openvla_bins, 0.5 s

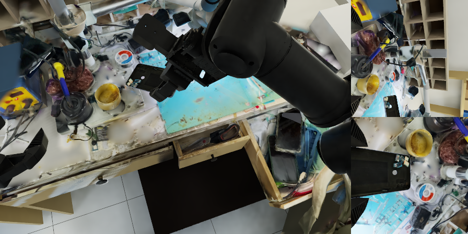R -36 -93 651, -40 9 91, 45 -85 28, 77. L -321 8 550, 27 -73 63, 96 25 -12, 94. Camera 703, 0 -42 -91

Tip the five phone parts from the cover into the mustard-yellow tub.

108 114 119 137 136 95 190 128 128 128 128 128 128 255
